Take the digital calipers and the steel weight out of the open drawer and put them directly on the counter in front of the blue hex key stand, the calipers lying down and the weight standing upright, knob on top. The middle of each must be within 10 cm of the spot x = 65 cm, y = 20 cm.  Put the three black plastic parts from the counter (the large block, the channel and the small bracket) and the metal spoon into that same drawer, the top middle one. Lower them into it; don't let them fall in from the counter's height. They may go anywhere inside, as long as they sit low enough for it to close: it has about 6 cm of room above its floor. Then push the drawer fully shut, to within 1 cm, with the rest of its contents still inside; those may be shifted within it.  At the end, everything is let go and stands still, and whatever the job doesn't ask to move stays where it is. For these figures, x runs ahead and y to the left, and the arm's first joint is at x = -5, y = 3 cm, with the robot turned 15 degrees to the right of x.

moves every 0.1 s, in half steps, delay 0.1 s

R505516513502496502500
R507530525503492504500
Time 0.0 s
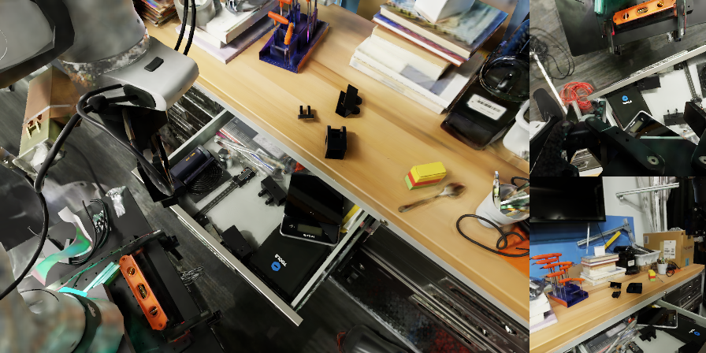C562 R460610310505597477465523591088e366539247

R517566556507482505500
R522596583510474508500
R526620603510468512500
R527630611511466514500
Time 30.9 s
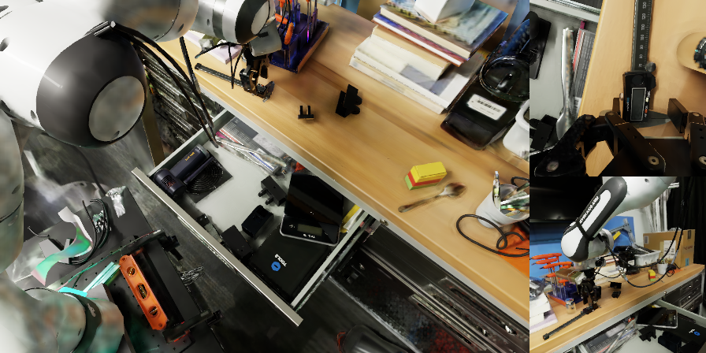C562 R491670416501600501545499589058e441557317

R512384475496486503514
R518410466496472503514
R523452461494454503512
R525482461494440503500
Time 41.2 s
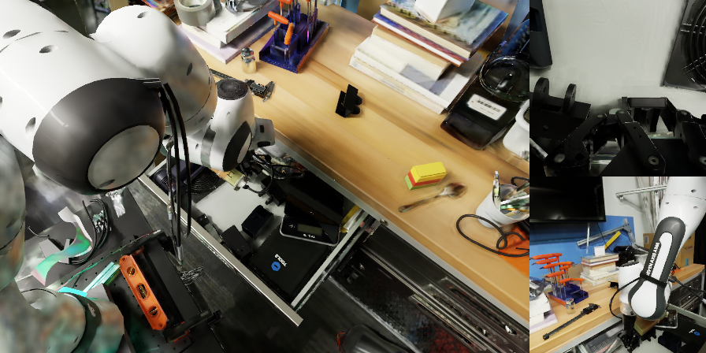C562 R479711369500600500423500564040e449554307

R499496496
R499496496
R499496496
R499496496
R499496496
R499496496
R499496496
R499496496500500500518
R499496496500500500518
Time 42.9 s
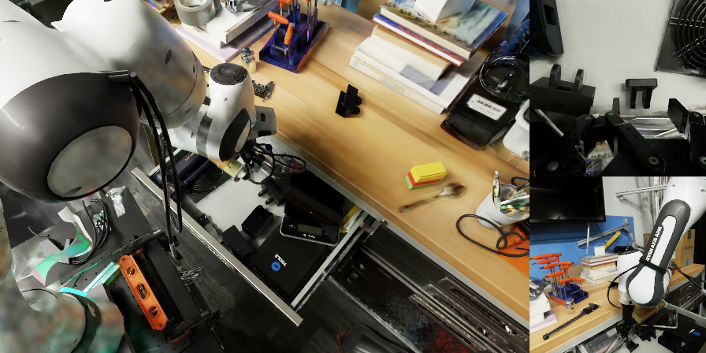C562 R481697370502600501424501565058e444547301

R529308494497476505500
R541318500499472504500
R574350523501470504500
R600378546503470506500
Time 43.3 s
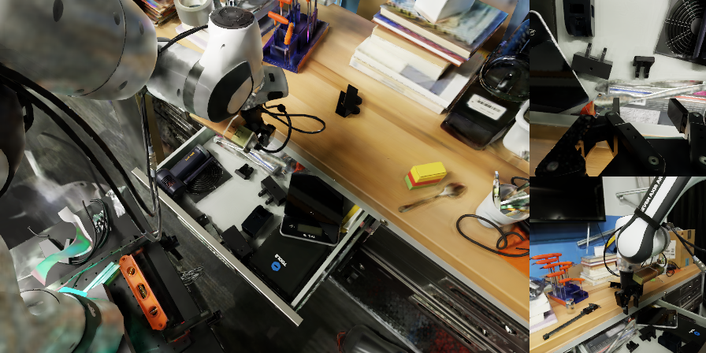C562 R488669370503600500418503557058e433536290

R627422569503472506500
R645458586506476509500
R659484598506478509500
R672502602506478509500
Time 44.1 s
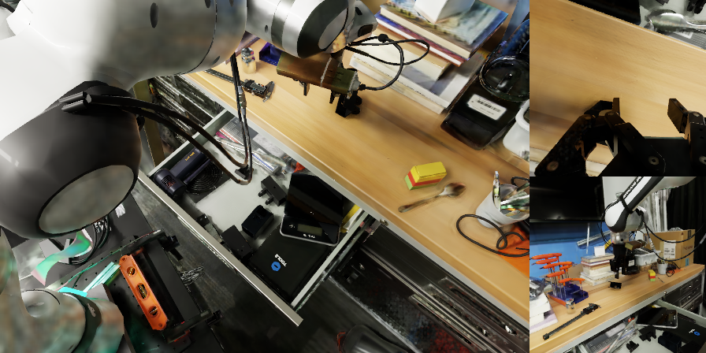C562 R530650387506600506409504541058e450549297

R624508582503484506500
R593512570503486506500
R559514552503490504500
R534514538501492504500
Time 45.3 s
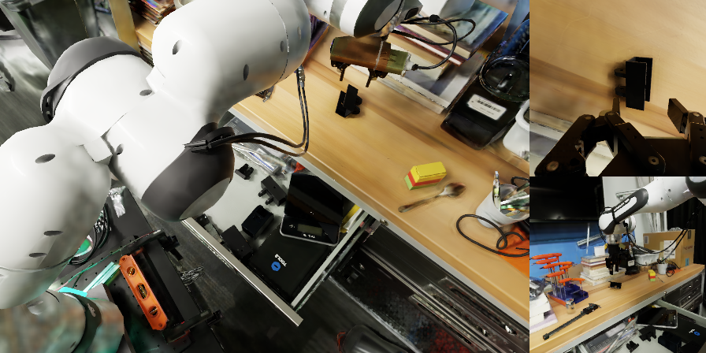C562 R549652400503600507405501533058e464573309

R504486501
R500492500
R496498499
R494502499
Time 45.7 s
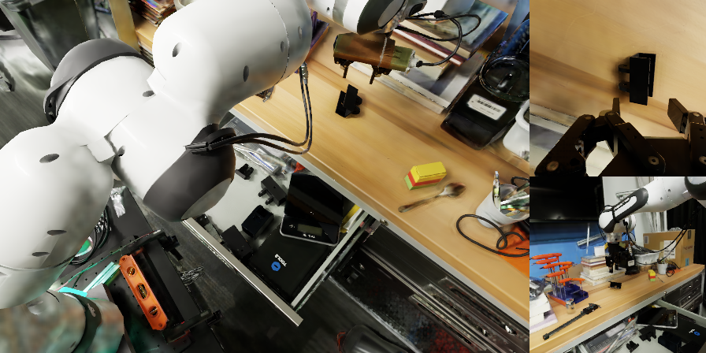C562 R551650400504600508405501533058e464574309

R494502499
R496502499
R496502499
R495502497
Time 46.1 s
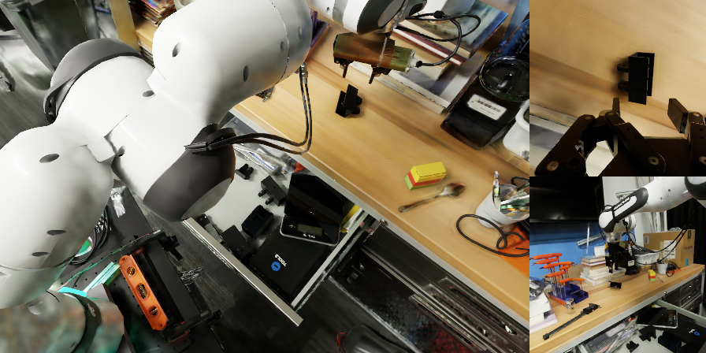C562 R551650400504600509406501533058e464574309

R497502496
R497502496
hold
hold
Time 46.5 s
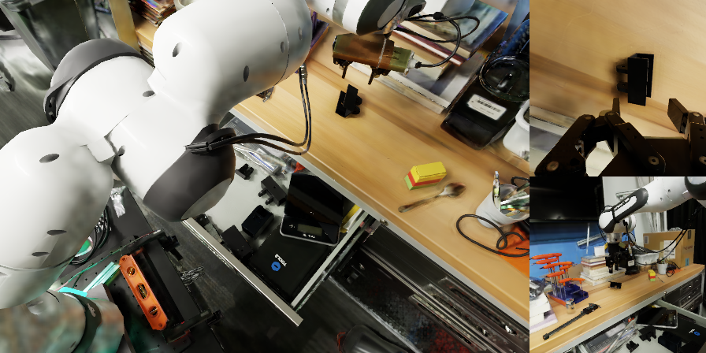C562 R550651400503600508406500533058e464574309

hold
R500496500
R500496500
R500518500502496498500
R500544500502494498500
R500572500502494498500
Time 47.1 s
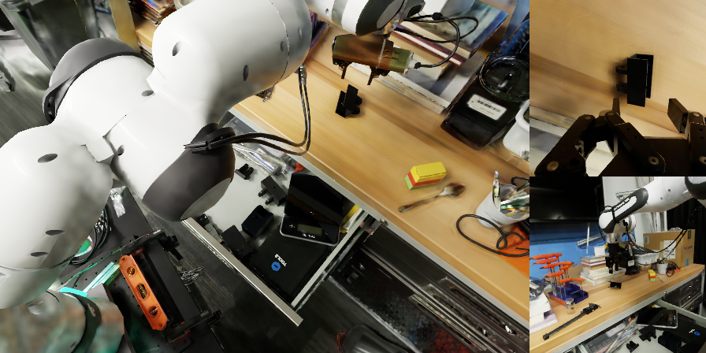C562 R550652400503600508405501532058e464573309

R502592500
R504590501
R507584505
R509562506
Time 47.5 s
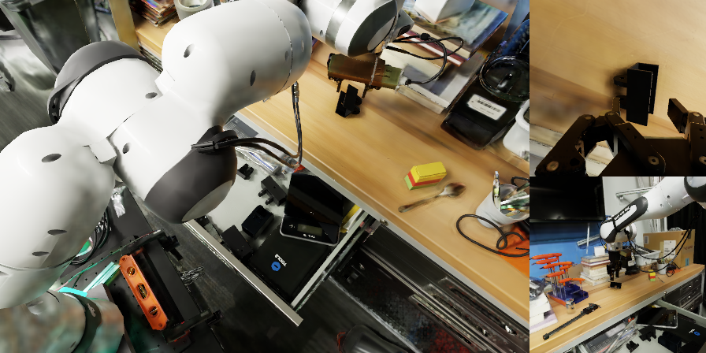C562 R549663399503600508405501530058e465575309

R510544508
R512526508
R512514508
R512510508
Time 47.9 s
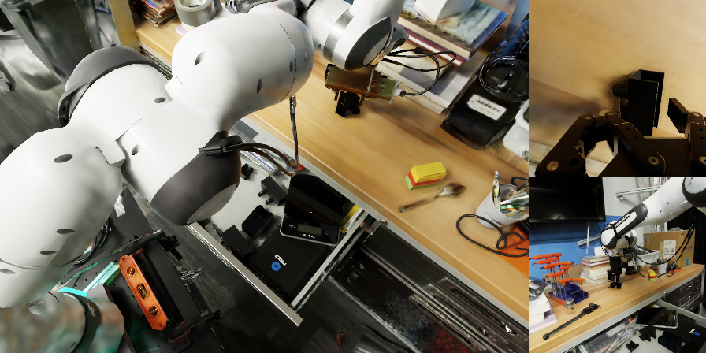C562 R549669399503600508405500530058e466577309

R510508508
R510508508
R509508506
R507508507
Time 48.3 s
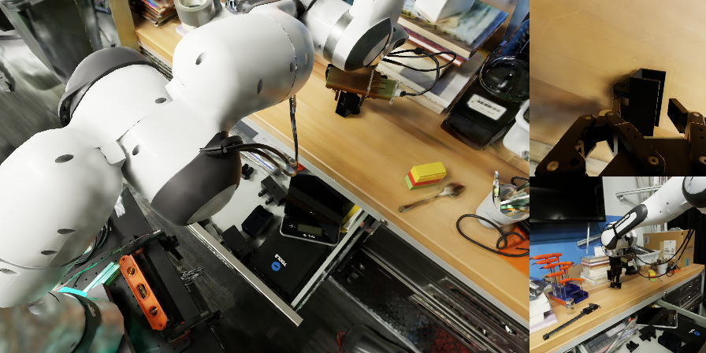C562 R549669399503600509405501530058e466577309

R507504505
R505500505
R505498505
R503496506
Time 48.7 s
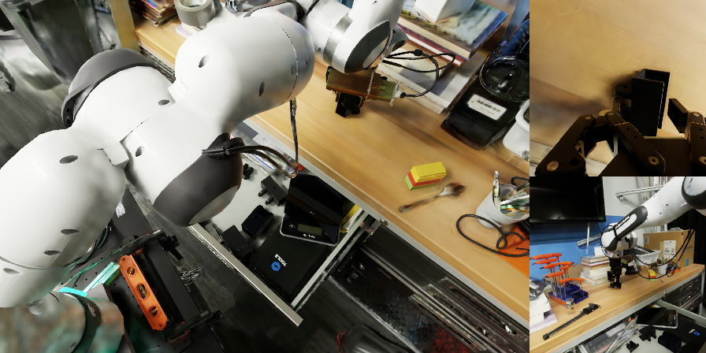C562 R550671400504600509405502530058e466578309

hold
hold
hold
R497500496
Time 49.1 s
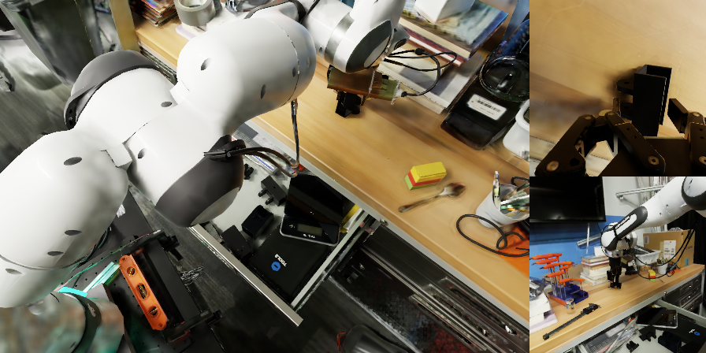C562 R550670401505599510405502530058e466578309

R497500496
R497500496
R497500496
R497500496
R497500496
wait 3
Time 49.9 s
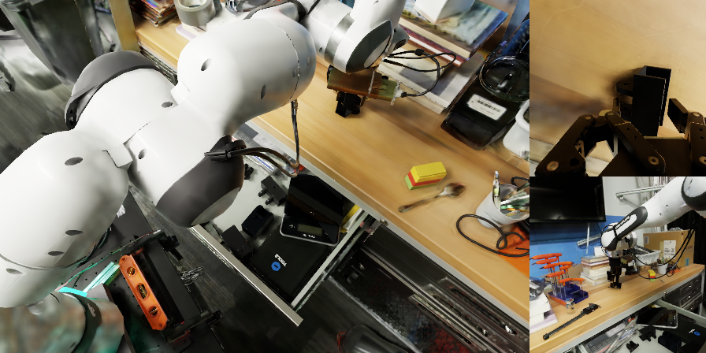C562 R550670400504600509405501530058e466578309

hold
R500498500500500500460
R500498500500500500460
R500498500500500500460
R500500500500500500460
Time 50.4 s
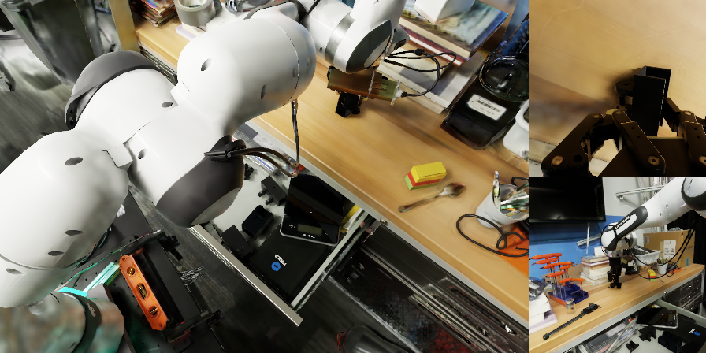C562 R550670400504600509405501530041e466578309

R498500500500500500464
R498500500500500500471
R498480500500500500471
R498462500500500500471
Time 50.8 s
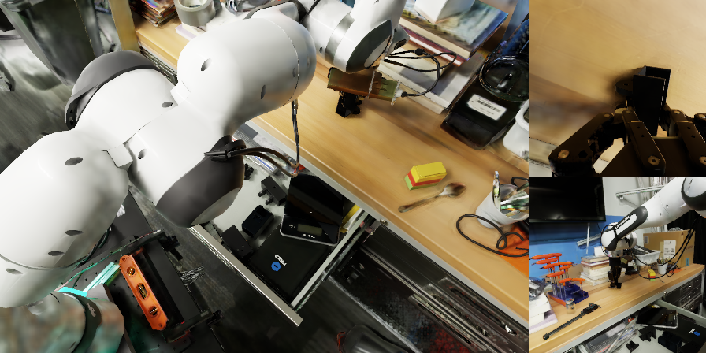C562 R550670400504600509405501530029e466578309

R479434488
R461412475500504500490
R414428445498512502490
R372454416498522502490
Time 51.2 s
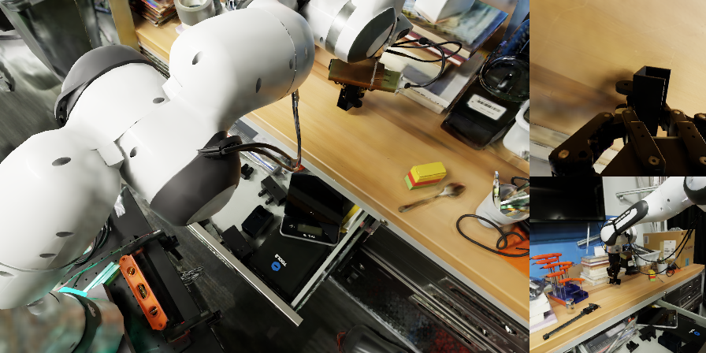C562 R549663400505599510405502530029e465574308

R337482395499526504490
R320500377500528502490
R309510363500530502490
R305514354498532502490
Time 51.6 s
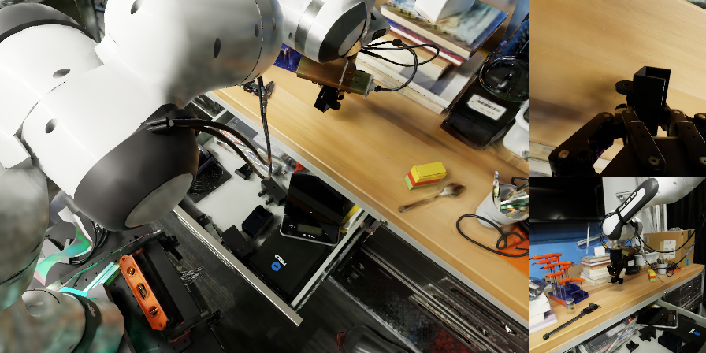C562 R532658393505599509408501539029e456555300

R307514351500532500490
R313506354502534500490
R322512357502534498490
R330522357503534495490
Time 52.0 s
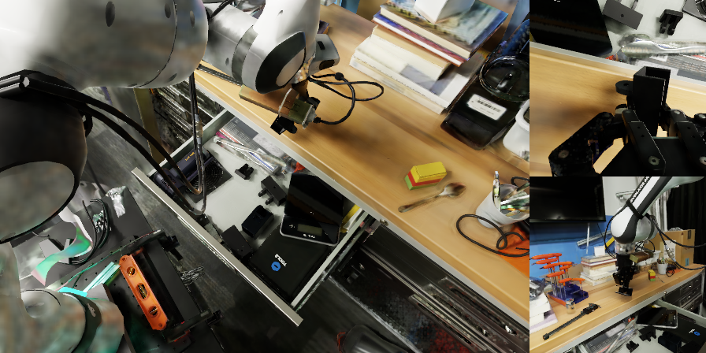C562 R506661378503600507413499550029e440540291

R345546360503530495490
R356568364503528495490
R370590372503526495490
R382604382503524495490
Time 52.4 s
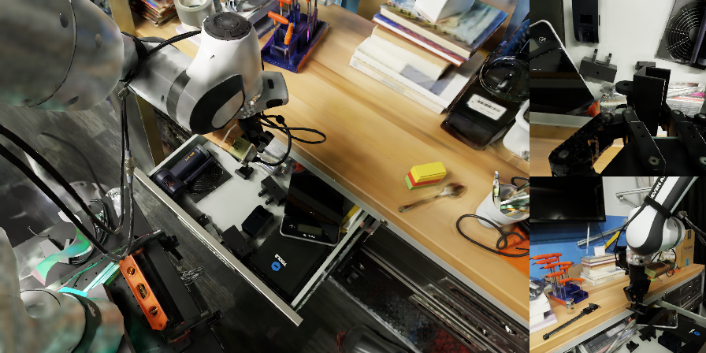C562 R484669362503600506419499559029e426532285

R414620411505520495490
R443632436505514495490
R471634463506510497490
R484636481504510501490
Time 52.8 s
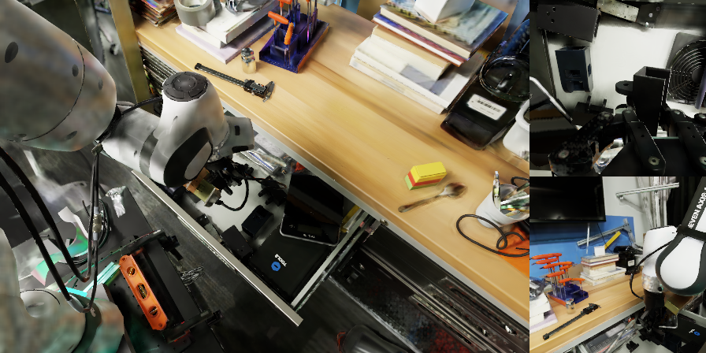C562 R471685350507600505423502563029e427533286

R490620492505508503490
R496602501504508501490
R503572506504506499490
R505550507504506499490
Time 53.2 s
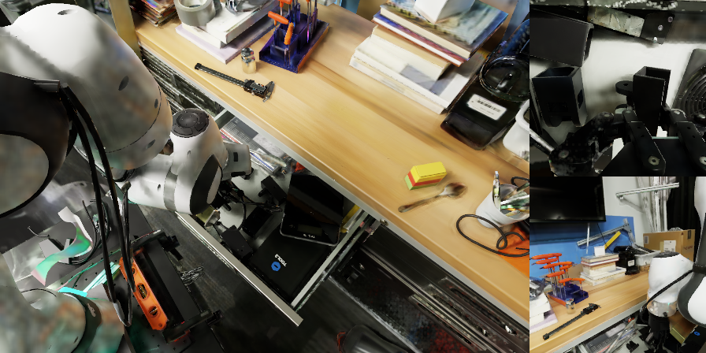C562 R469702347506600506424501565029e439541296

R505528505504506499490
R507512503504506499490
R506504499504506499490
R504500499506506497490
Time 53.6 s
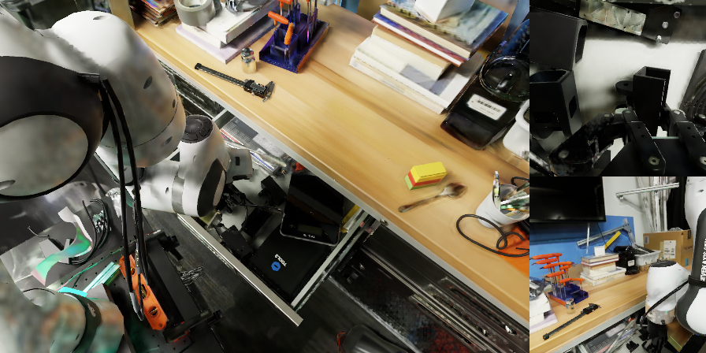C562 R469707348505600505424501565029e441545301

R504498497506506499490
R501498496504506499490
R497500494
R497500494
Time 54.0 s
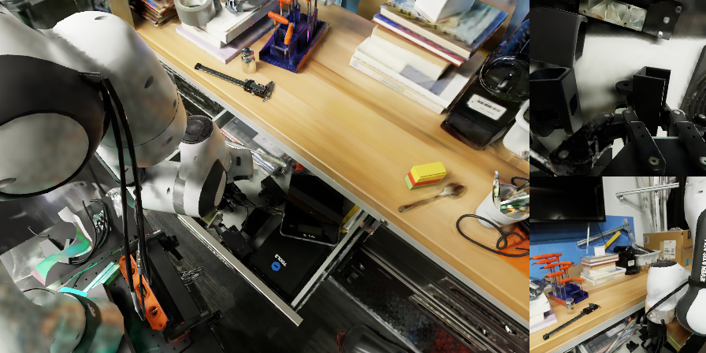C562 R470707348506600506425501566029e441545302

R495498495
R495498495
R495498497
R498498498
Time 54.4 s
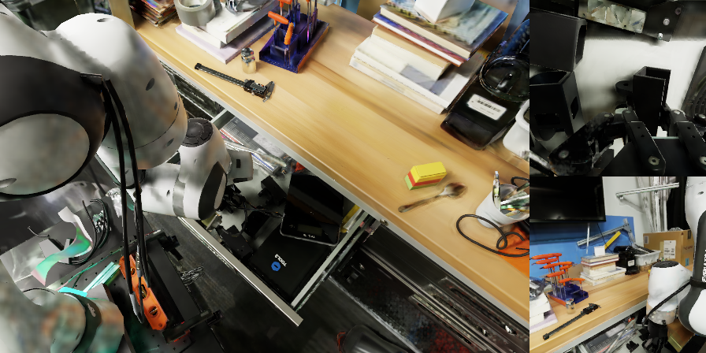C562 R470707348506600507425500567029e442545302

hold
hold
hold
R502496500500500498515
R502496500500500498515
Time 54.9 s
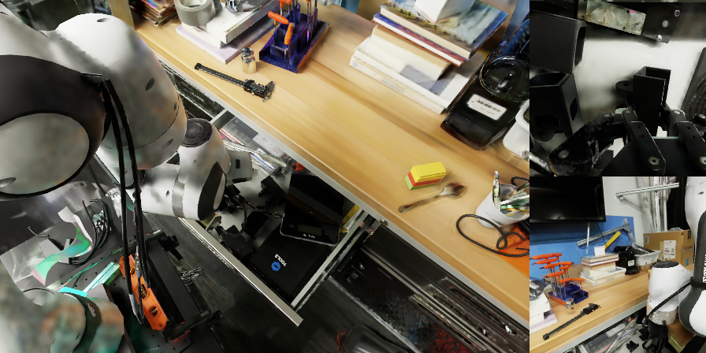C562 R470707348506600507425500567029e441545302

R500496500500500500515
R498496500500500500508
R500472500
R500448498
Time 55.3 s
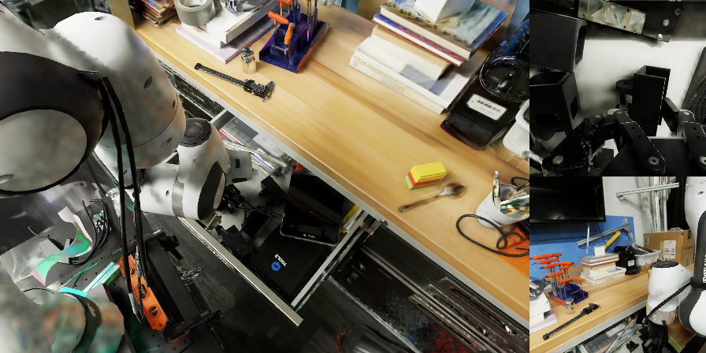C562 R470707348507600507425500567044e441545301

R509398494
R520356486
R568346471494504501500
R605354454492508501500
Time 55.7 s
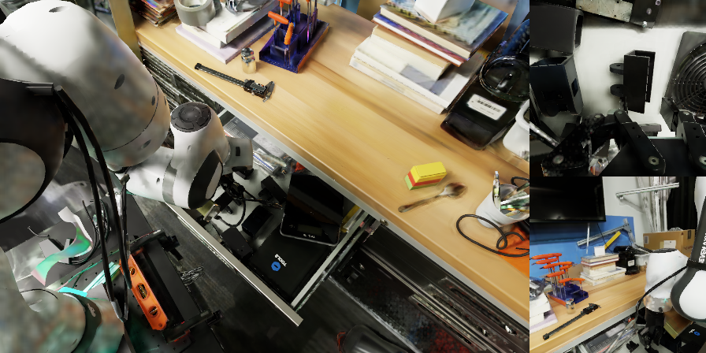C562 R472695351506599509427498568044e437539292

R632378444491510504500
R646398452491512508500
R653412467492512512500
R656418476494514513500
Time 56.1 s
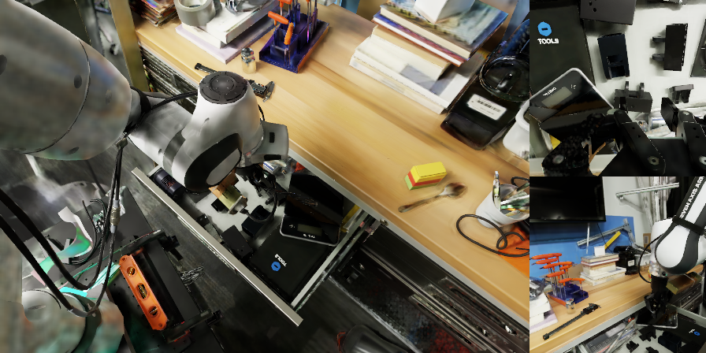C562 R492675343508600504433502574044e426531281

R661424482497514515500
R664430485497514517500
R671446488499516516492
R677460489501516516492
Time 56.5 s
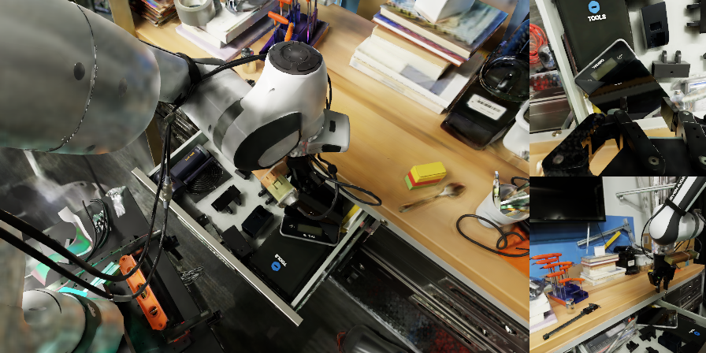C562 R515661337507600499441504580043e430532279

R685478487503518514494
R690492484503518514500
R696500483502520512500
R699504485502522510500
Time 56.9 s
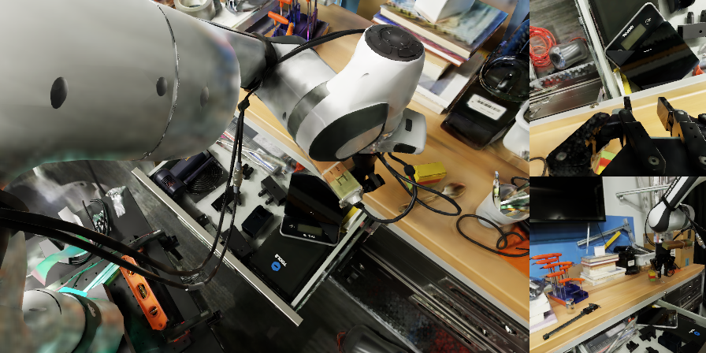C562 R541653332504600499451503587036e443538279

R689506488502522510500
R677508491502522510500
R640510498501516508500
R608512502501512508500
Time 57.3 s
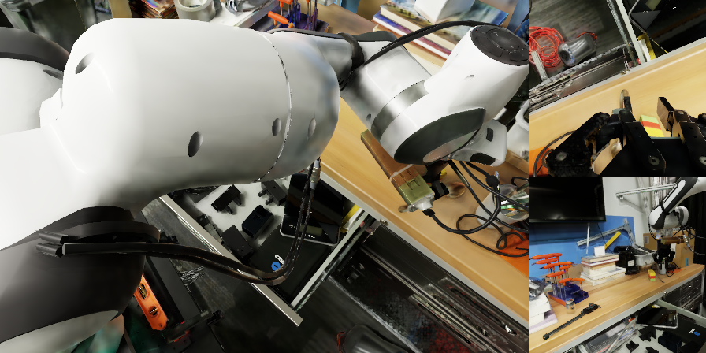C562 R566651328503600499461502592036e458549281

R567516510501506508500
R539514511501502508500
R521514512501500506500
R512512512
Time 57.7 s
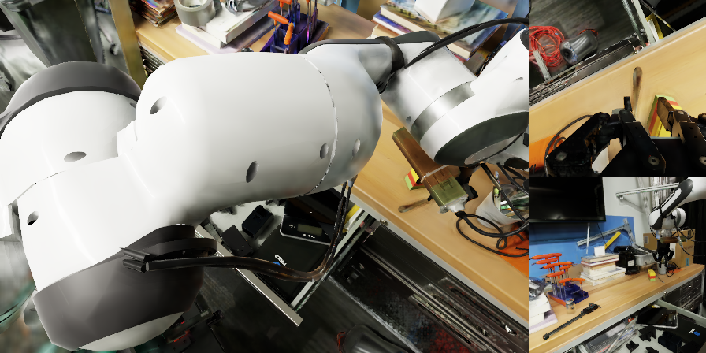C562 R576651327502600500465501594036e466557282

R508512511
R506512509501500506500
R507510507
R509504504
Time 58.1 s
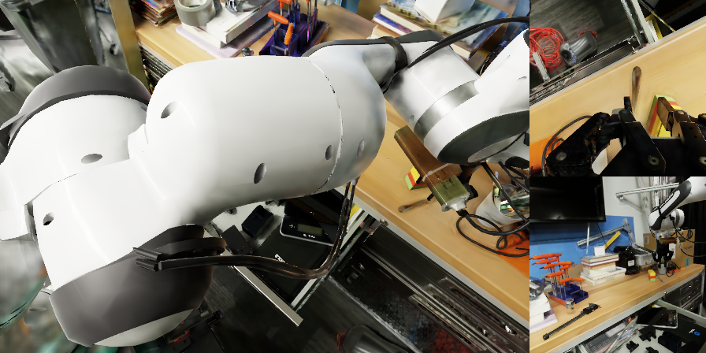C562 R576652328501600499465501594036e467559282

R507500505
R503496504
R499494504
R496496503
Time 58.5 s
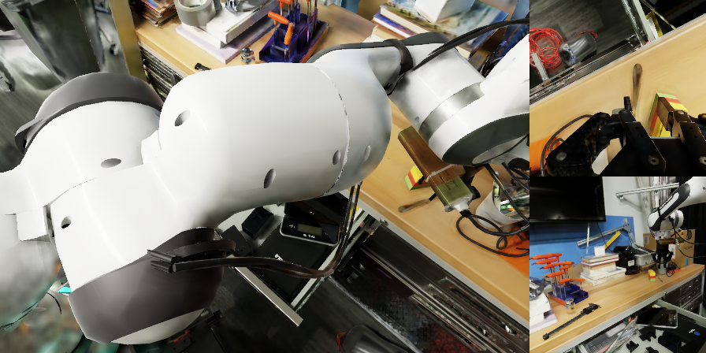C562 R577653328500600499465501594036e469561283

R494498503
R494498501
R496498501
R496500499
R496500499
R496500499
R496500499
R496500499
R496500499
R496500499
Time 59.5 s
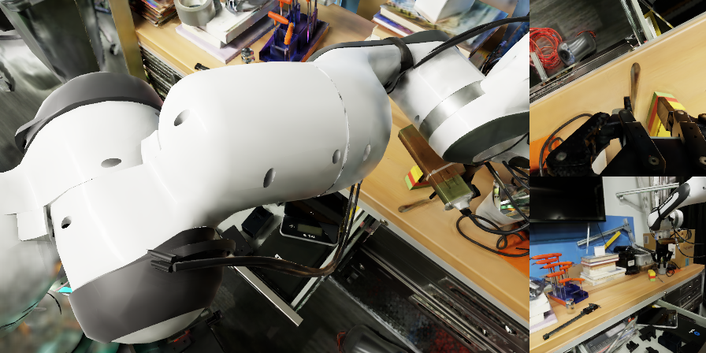C562 R577653329500600500465500594036e469561283

R495526497
R493552495
R495584497
R504606497
R510608498
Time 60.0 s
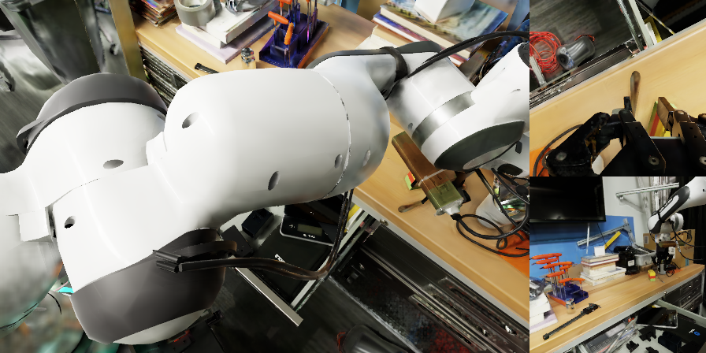C562 R575659328498600500465500594036e469562283

R514600497
R516572497
R518550499499500494500
R518526499499500494500
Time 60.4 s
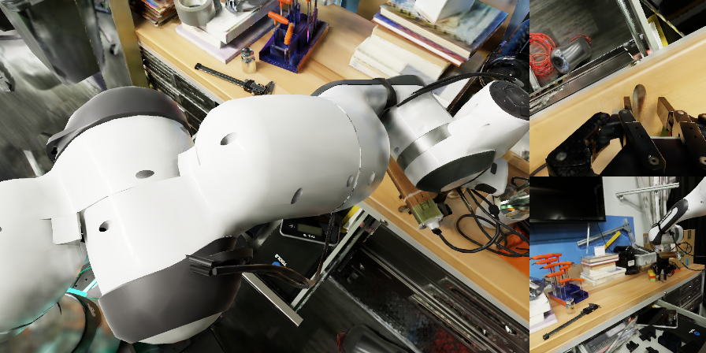C562 R574673328497600501465498594036e472566283

R520514498499500492500
R520508498499500492500
R520506496499500492500
R518508497497500494500
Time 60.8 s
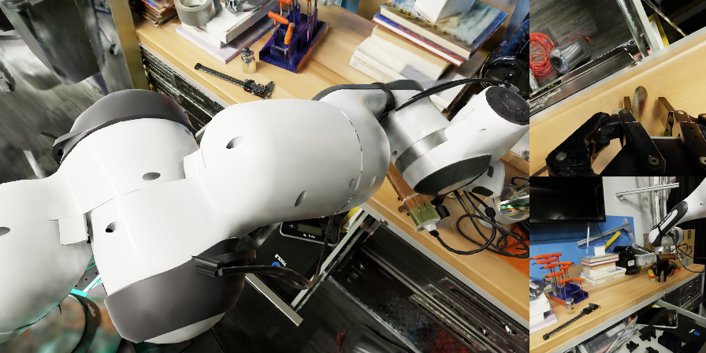C562 R574674328497600501465498594036e472567283

R518508497497500494500
R516508497497500494500
R512506500
R508504500
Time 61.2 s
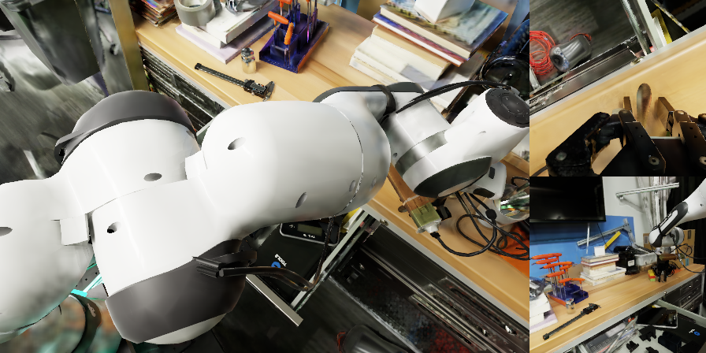C562 R575675328499600501465498594036e472567283

R504502501
R502502502
hold
hold
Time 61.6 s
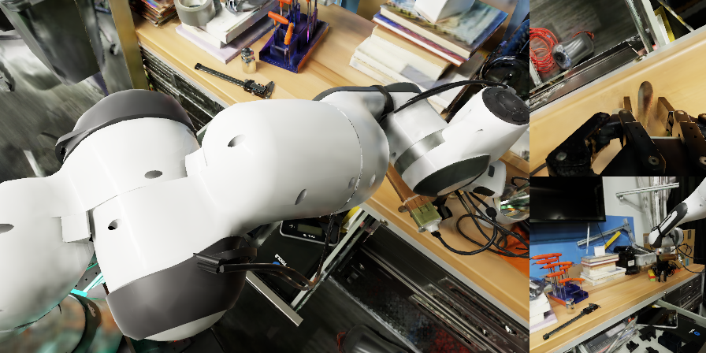C562 R576675328500600500464500593036e472567284

hold
hold
R502502500500500500464
R502502500500500500464
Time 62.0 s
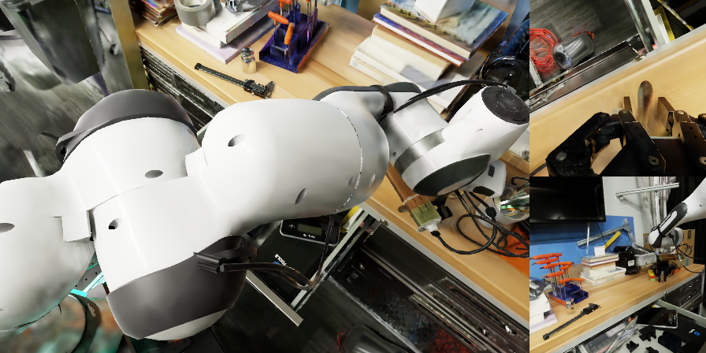C562 R576675328500600500465500594034e472567284

R500502500500500500467
R500504498500500500477
R499492496500500500484
R499478496500502500484
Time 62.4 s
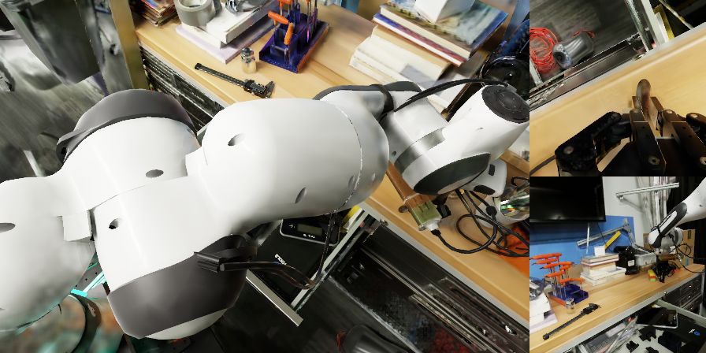C562 R576675328500600500465500594017e472567284

R499446496500504500484
R499414494500506502490
R495390495500506502490
R486374492501508504490
R481390496501506504490
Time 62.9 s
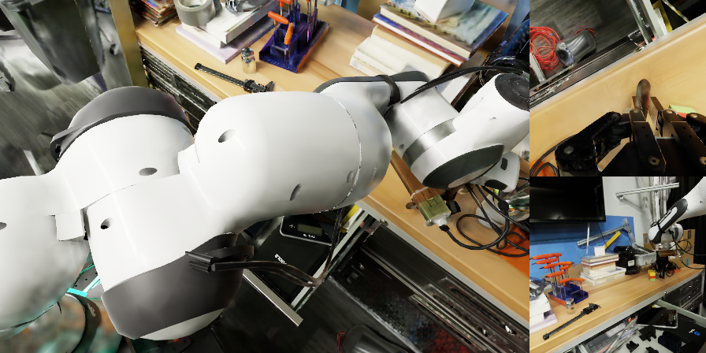C562 R579667328502600500468501595017e472566284

R477412496501504506490
R475444499501502506490
R476466503503502507490
R476478503503502507490
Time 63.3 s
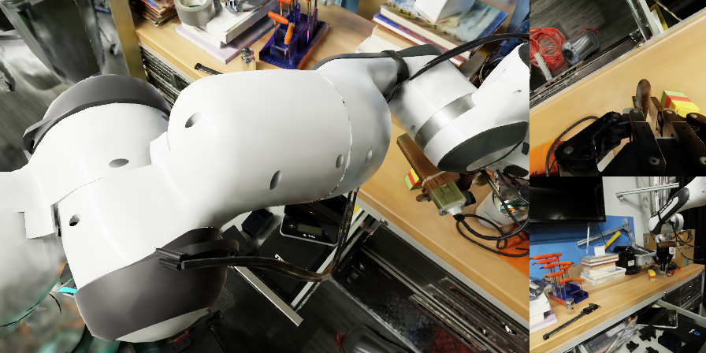C562 R579657327503600499469502595017e469562283

R478480504503502507490
R478480504503500506490
R478480504503500506490
R480480504503500506490
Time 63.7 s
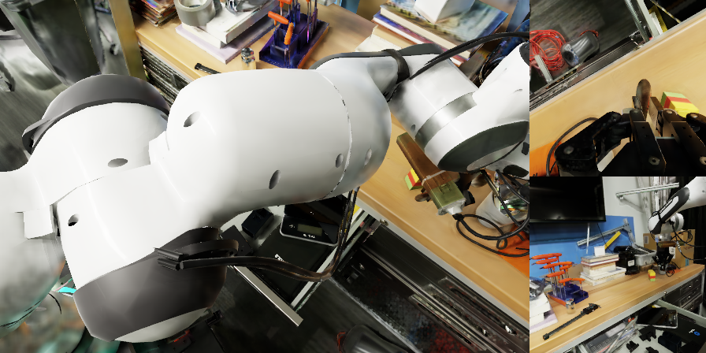C562 R578656327502600499470502595017e469562283

R484484503
R490490502
R494498501
R496504501
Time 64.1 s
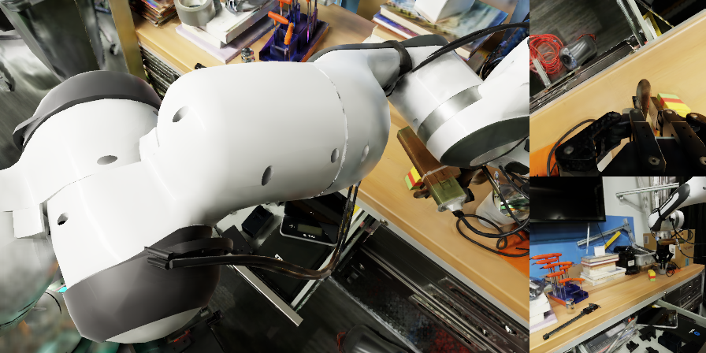C562 R577654327500600500471500596017e468561283

R496506501
R498504500
R498504498
R500502498
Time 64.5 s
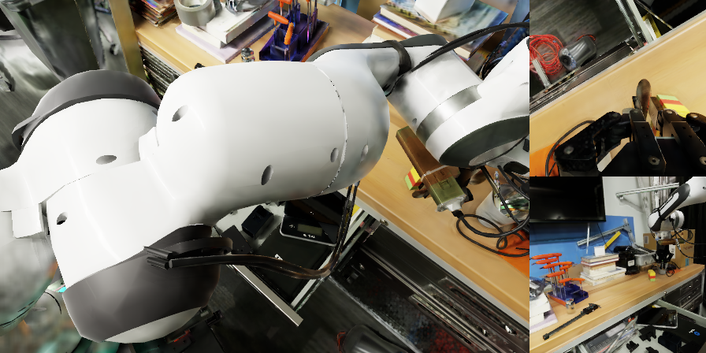C562 R576654327499600500470500596017e468560283

hold
hold
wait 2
R487498507
R472498511502502498490
